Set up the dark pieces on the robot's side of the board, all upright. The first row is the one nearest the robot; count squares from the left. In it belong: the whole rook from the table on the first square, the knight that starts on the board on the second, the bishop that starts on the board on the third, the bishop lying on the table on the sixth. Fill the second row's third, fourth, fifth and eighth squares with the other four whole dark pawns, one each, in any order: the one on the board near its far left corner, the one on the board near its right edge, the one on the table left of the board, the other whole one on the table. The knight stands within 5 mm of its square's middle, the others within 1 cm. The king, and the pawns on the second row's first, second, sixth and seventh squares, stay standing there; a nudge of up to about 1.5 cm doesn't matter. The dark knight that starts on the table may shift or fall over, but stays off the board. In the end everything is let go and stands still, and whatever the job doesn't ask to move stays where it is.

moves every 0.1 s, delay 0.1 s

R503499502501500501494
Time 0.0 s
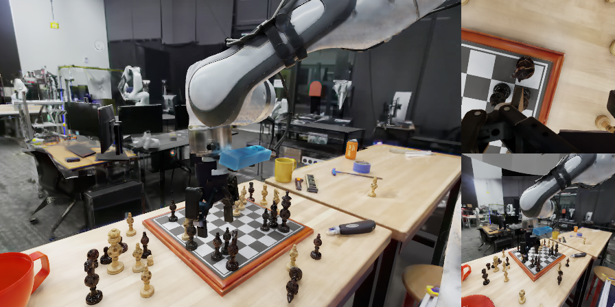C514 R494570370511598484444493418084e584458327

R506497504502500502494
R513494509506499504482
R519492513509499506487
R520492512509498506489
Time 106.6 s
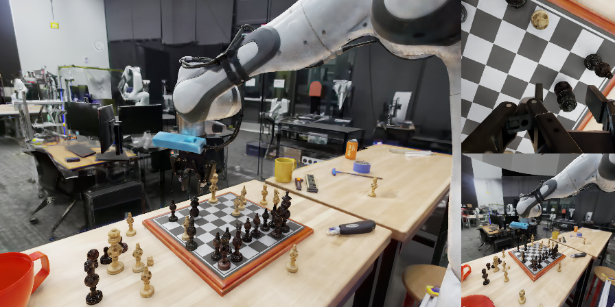C514 R472569422498600502408498539046e565467352

R471504510497499497500
R475505508497499497500
R479506507498499497500
R482505505498500497500
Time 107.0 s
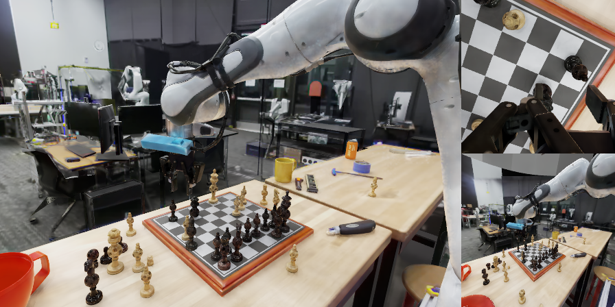C514 R464571426498600501408498539046e559472357

R486504503498500497500
R489503501498500497500
R491503501498500497500
R493504500498500497500
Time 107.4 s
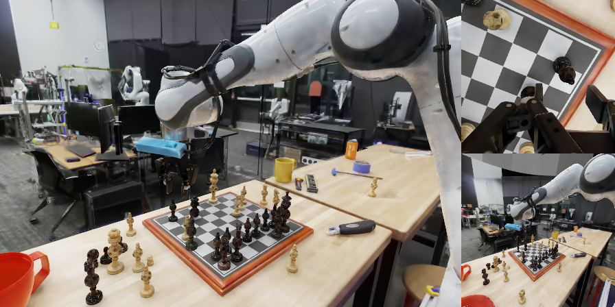C514 R460574428498600501408498539046e556475360

R494504500498499497500
R496504499498499497500
R497503498498499497500
R497501498499499497500
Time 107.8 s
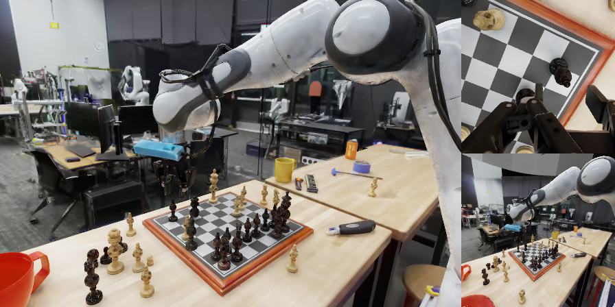C514 R459576428498600501408498539046e555477361

R498499498
R498498497
R498497497
R499497498
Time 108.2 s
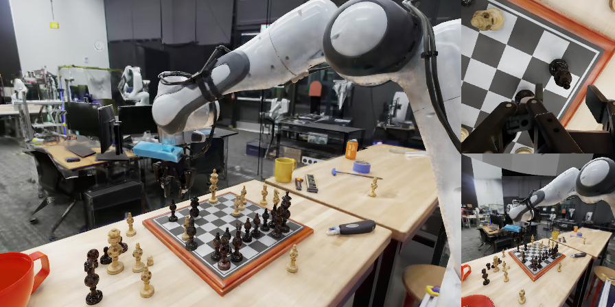C514 R459576428499600501408499539046e554477361

R499497498
R500497498
R500498499
hold
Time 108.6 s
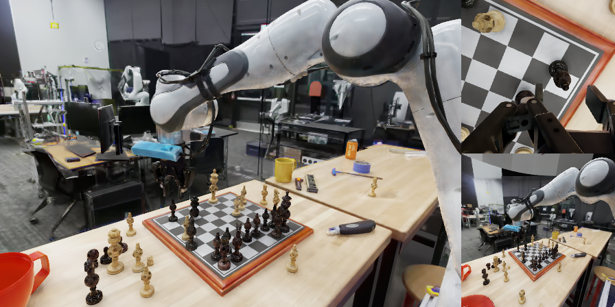C514 R458576427500600500408500538046e553478361

hold
hold
hold
hold
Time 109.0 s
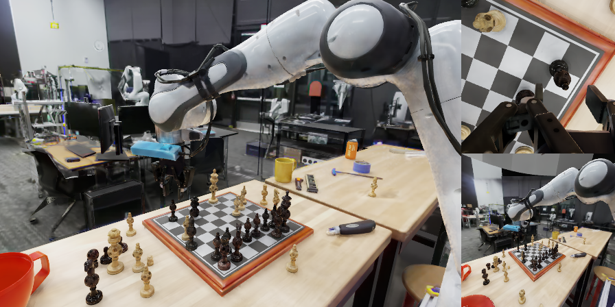C514 R458576428501600500408501539046e553478361

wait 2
R499503500
R499507501
R498516501
R498524502
R497527503
R496526503
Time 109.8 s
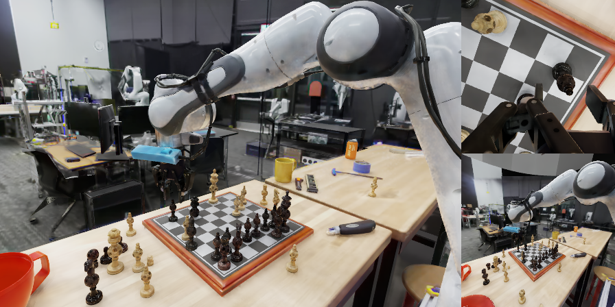C514 R459579427502600499408503539046e552479362

R496520504
R497514503502500502500
R497507503502500503500
R497503503502500503500
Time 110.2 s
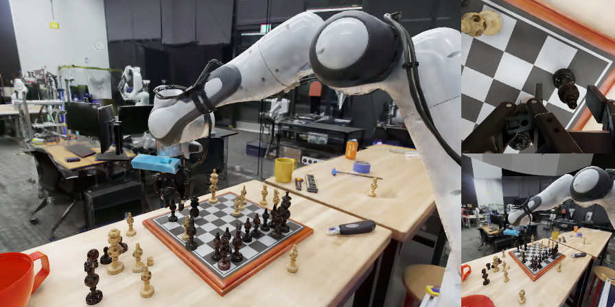C514 R459586427503600498408503539046e550481364

R498502503502500503500
R498502502502500502500
R498502502
R500502501
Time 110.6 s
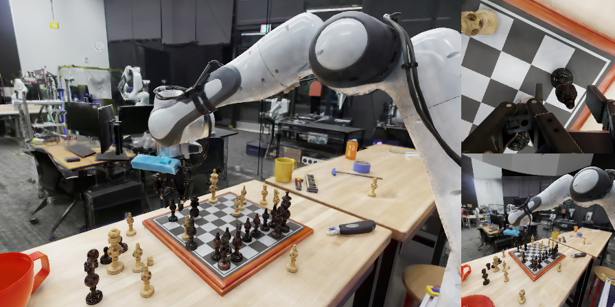C514 R458585428502600498408502539046e550481364

R501502500501500501460
R502502499501500500460
R502500499501500500460
R502499499500500500466
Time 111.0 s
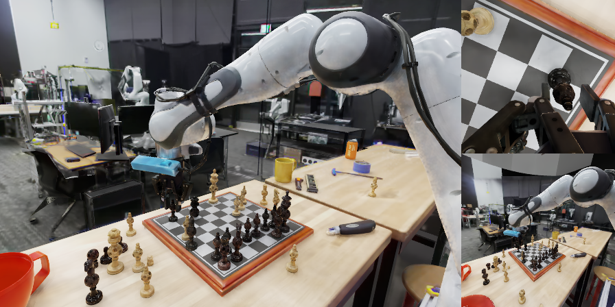C514 R457587428501600500408501539024e550481364

R502497499500500500476
R502497499500500500479
R502497499500500500479
R502498499500500500479
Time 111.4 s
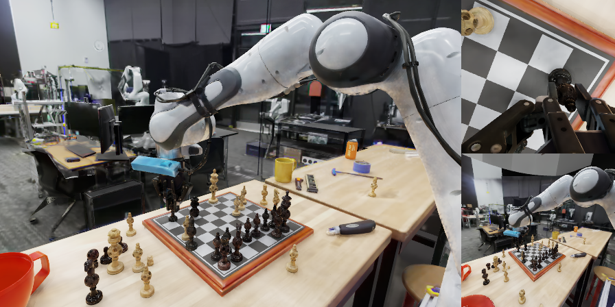C514 R458586428501600500408501539021e550481364

R501498499
hold
hold
hold
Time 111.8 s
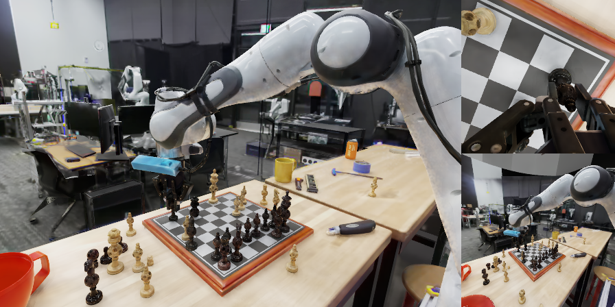C514 R458586428501600500408501539021e551480363

R501497500
R502493499
R510486494
R518481489
R530481481
R538482475
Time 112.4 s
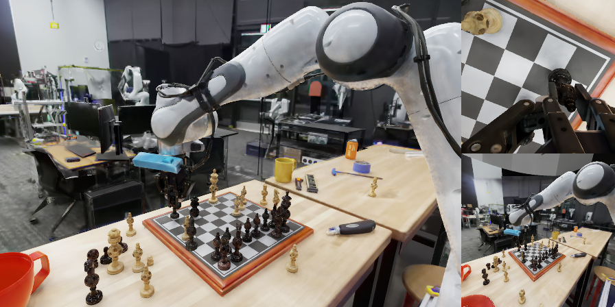C514 R461582427501600501408501539021e554477361

R539486474
R540490471
R541493470
R542495469
